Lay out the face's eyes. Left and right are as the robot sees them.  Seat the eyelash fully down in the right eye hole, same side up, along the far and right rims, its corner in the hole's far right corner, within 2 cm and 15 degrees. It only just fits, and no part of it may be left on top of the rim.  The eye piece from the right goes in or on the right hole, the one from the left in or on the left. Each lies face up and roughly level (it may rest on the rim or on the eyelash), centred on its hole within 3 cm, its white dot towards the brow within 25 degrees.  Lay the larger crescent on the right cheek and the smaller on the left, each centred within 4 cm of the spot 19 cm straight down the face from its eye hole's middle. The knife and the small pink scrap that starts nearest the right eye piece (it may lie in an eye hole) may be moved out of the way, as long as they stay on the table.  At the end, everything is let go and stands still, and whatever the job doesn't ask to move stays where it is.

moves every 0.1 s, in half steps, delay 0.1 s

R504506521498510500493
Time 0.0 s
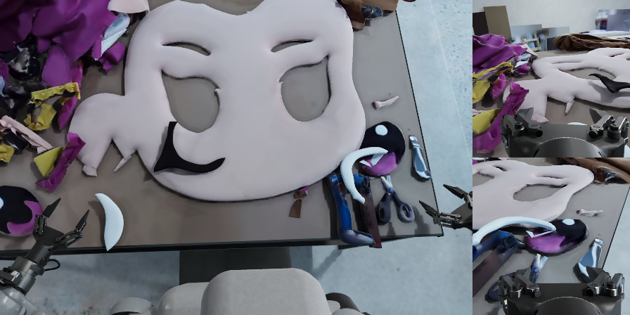C572 R642746302458559570586499552090e624719175 L390741294533528590593505464090e421762174

R508512539498518500494
R508520573496532500484e509494509
R513528600496544500487e516496522
R507536605492540499487
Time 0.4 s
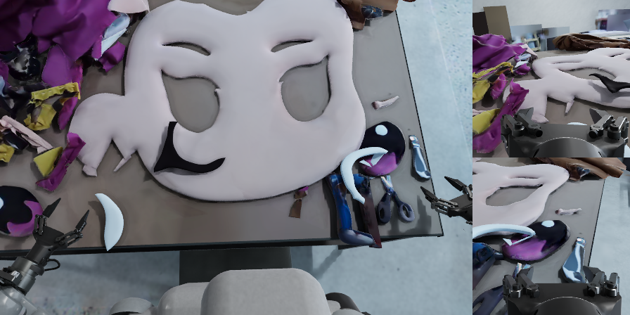C572 R646749314474560576594500533078e626719177 L390741294533528590593505464090e421762174

R504534607494538499493
R501528585494528497500e544428543
R494532556492516497500e534444540
R497520526494508499500
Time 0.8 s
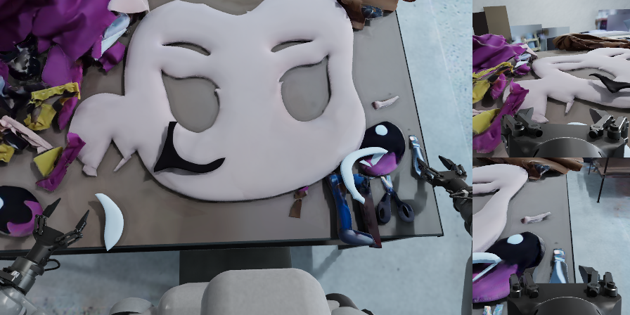C572 R649754332494562578600501507068e632711184 L390741294533528590593505464090e421762174

R495508510
hold
hold
hold
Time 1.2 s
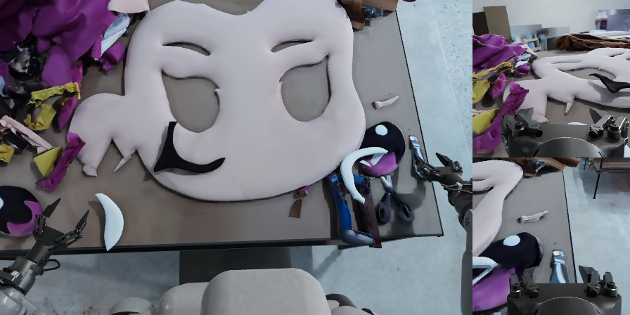C572 R648755335496563577600501505068e634708187 L390741294533528590593505464090e421762174

hold
R500524500
R500548500
R498560498e506468501
R500560498e510460505
R499544494496498500460
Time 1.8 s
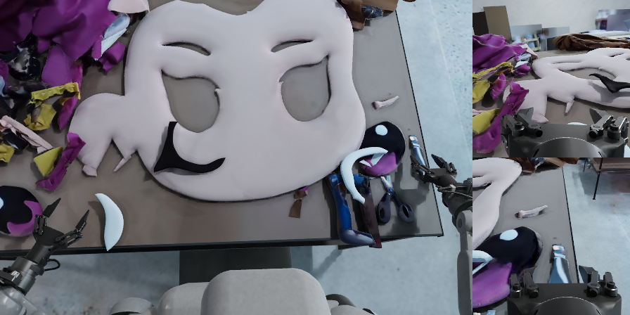C572 R648763335496562578600501505068e634706187 L390741294533528590593505464090e421762174

R499522494496498500460
R500504500500498500460
R498500500500500500460e502486500
R500500500500500500460e502486500
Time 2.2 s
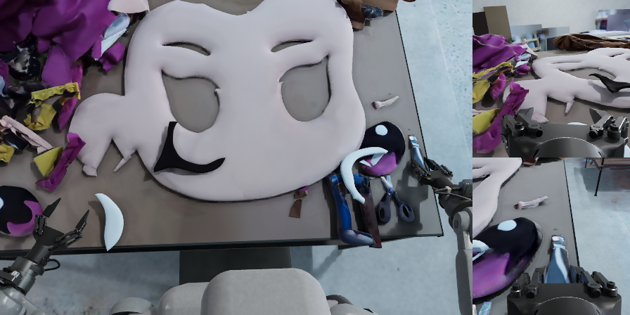C572 R648767335495563577600501505041e635703187 L390741294533528590593505464090e421762174

R498502500500498498460
hold
hold
hold
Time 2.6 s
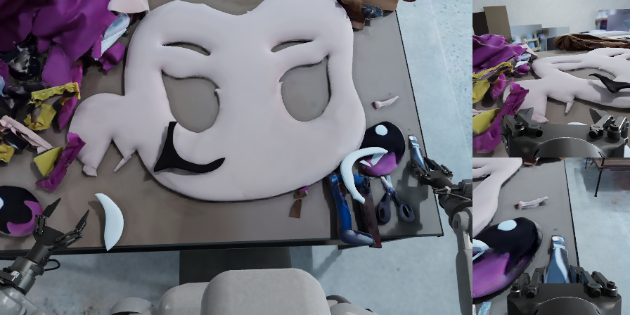C572 R648767335495563577600500506041e635702187 L390741294533528590593505464090e421762174

hold
hold
hold
R500480498
R500458498
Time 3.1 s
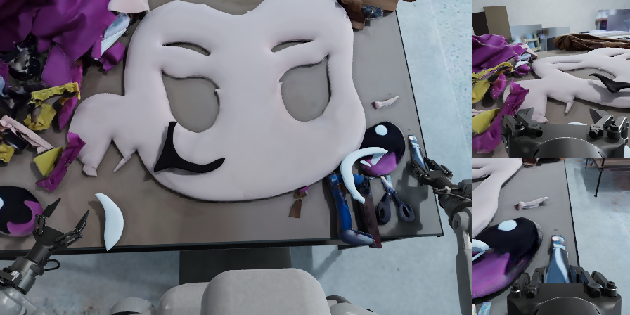C572 R648767335495563577600500506041e635702188 L390741294533528590593505464090e421762174

R500442514
R499440526e510470517
R495456562e524464553
R494478588
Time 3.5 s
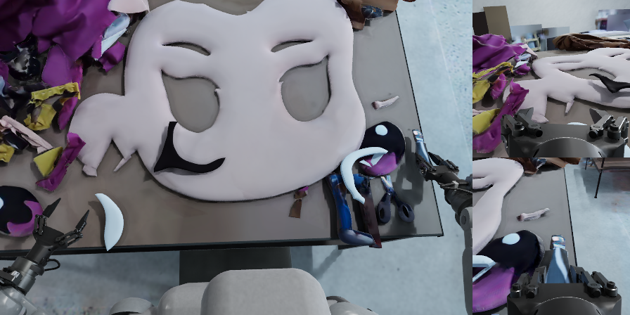C572 R648758338495563577600501505041e637700191 L390741294533528590593505464090e421762174

R485492619
R481492637
R478494646
R478492648
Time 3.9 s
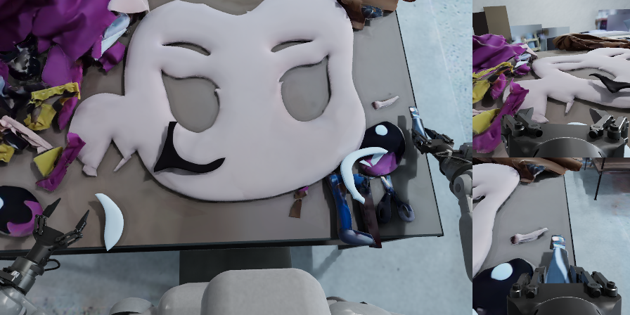C572 R647757359496564577600501505041e642696211 L390741294533528590593505464090e421762174

R480492649
R480492649
R480494649
R478498646
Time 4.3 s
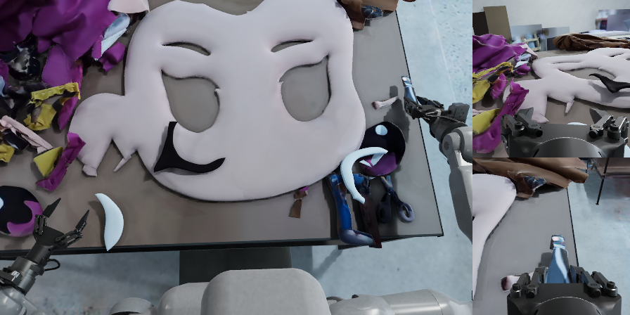C572 R645756387496563577600501505041e641693238 L390741294533528590593505464090e421762174

R478500628
R482504613
R488522575
R491538545
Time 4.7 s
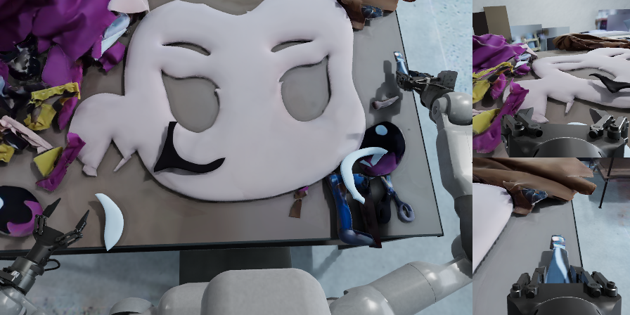C572 R642757410495563577600500506041e634693261 L390741294533528590593505464090e421762174

R496550516
R502550504
R500528502498502500521
R500508500498502500521
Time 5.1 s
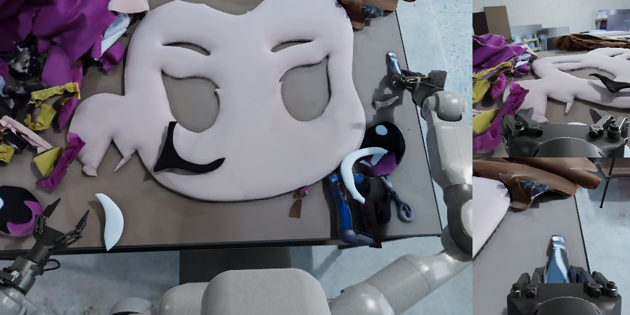C572 R641766414495563577600500506041e631695267 L390741294533528590593505464090e421762174

R498494504502500500519
R500492504502500500506
R502492502e500490502
R502494502
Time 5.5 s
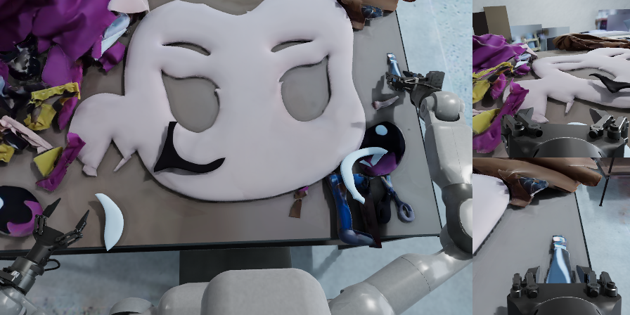C572 R641767414496564577600500505061e630695268 L390741294533528590593505464090e421762174

R502494502
R500496502
hold
hold
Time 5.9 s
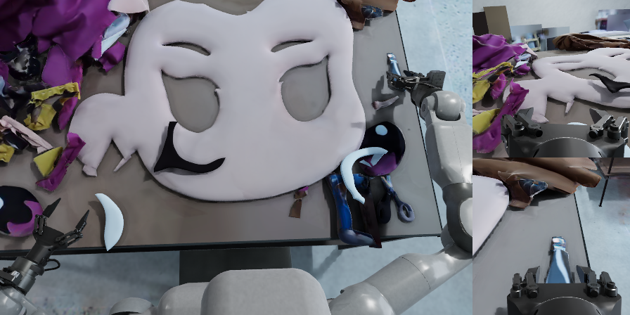C572 R641766414496564577600500505061e630694268 L390741294533528590593505464090e421762174

hold
hold
R500484500 L507500507503506510500
R500468500 L517502514506512521500
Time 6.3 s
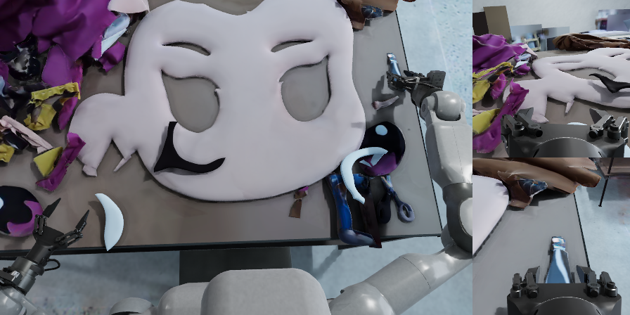C572 R641766414496564577600500505061e630694267 L390741294533528590593506464090e420761174

R500444500 L533502526508522535494e458464477
R502430500 L542502535511530547494e441452473
R502434502 L552508536510536555490
R502448502 L554506540514536560493
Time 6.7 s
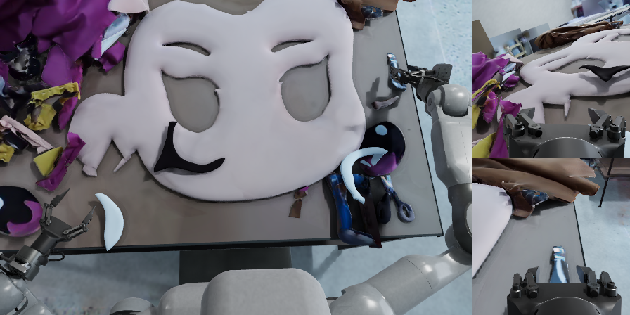C572 R641756414496564577600500505061e631691266 L396742299540532586580534451084e412756172

R502474500 L554502542516536560490e433458507
R502490500e498482502 L556500542514538560493e426450510
Re498482502 L556508538512538560491
L556506542514538560494
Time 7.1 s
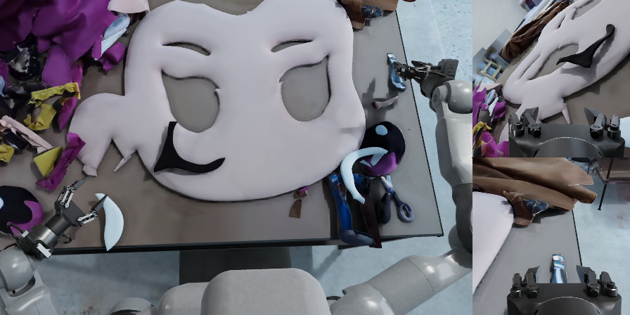C572 R641752414496564577600500505061e631688266 L406743308544543579543567440074e399748175

R498496502 L556504542514538560491
L558500543516538560494
L558500543516538560492
L558502543514538558494
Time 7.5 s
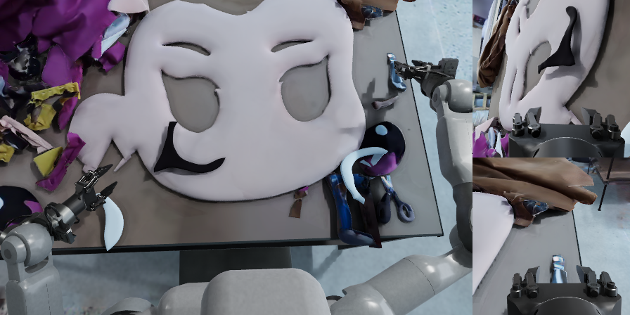C572 R641751414496563577600500505061e631687266 L415744317543554572493582443065e385740184

L560502543514538558493
Re498484504 L560504543514538560495
Re496482504 L562504543514540560494
L560504543514538560500
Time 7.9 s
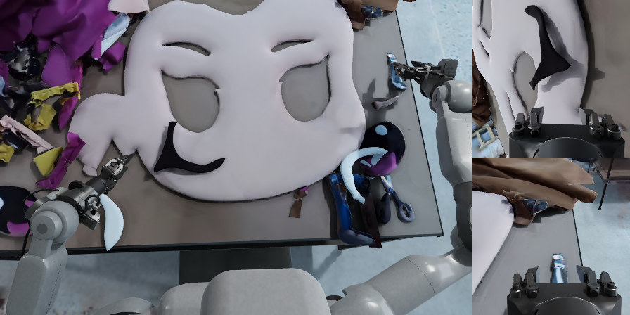C572 R641752414496564577600500505061e631686266 L426745326535564568446573459057e372724198

L560506543514538560500
L562508543514538560500
R502504498 L557510545512536560500
L558514543511536562500
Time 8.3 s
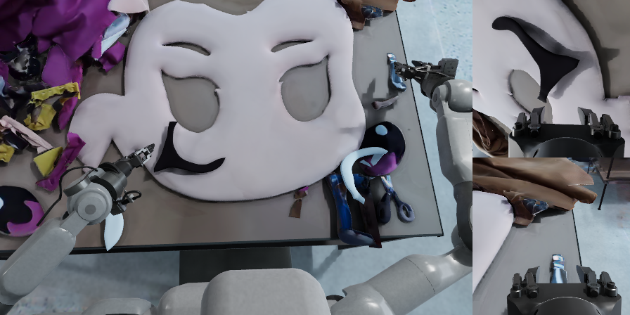C572 R641752414496564577600500505061e631685266 L437744337524569568412545485054e363689220

L554514542510534557500
Re496484504 L552510542510532551500
Re496482504 L536504534508522537500e555442588
L526504523505514525500
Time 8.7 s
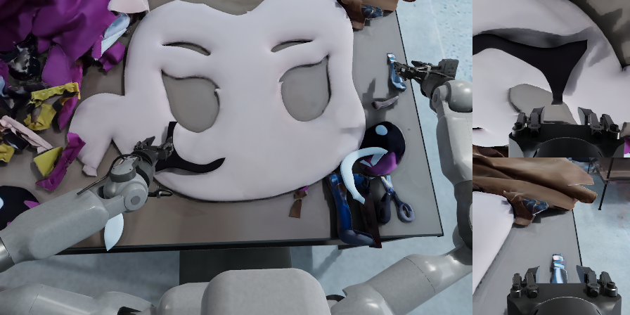C572 R641752414496564577600500505061e630684267 L447746345513571570401509509054e374657245

L513502511503508512500
L504502504
hold
hold
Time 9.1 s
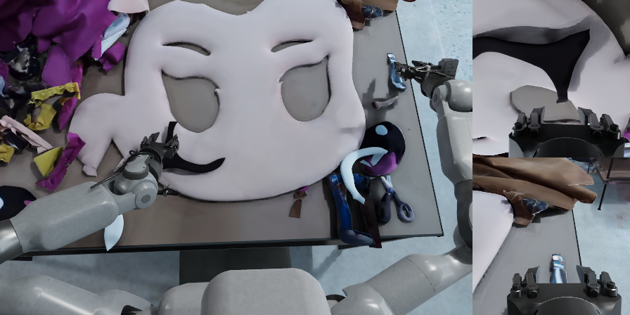C572 R641752414496564577600500505061e630683267 L450746347510570570401500514054e378653251

hold
hold
hold
hold
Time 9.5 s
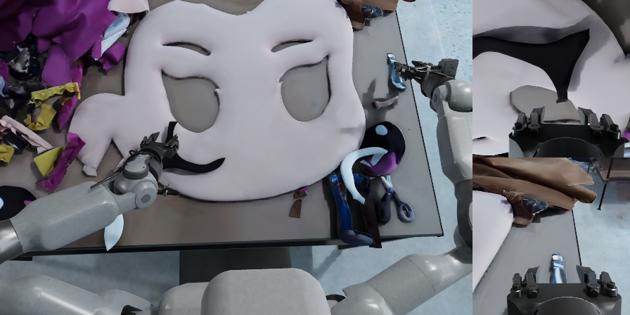C572 R641752414496564577600500505061e630683267 L450746347510570570401500514054e378653252

L500524498
L502546498
L502560496
L502556498
L500536498500500500460
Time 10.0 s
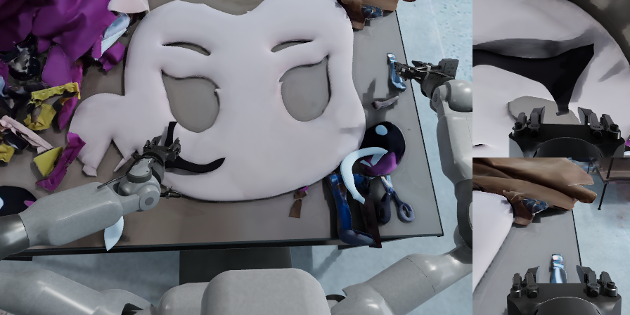C572 R641752414496564577600500505061e630683267 L450754347510570570401500514054e379656256

L500514498500500500460
L502500500500500500460
L502500500500500500476
L502498500500500500478
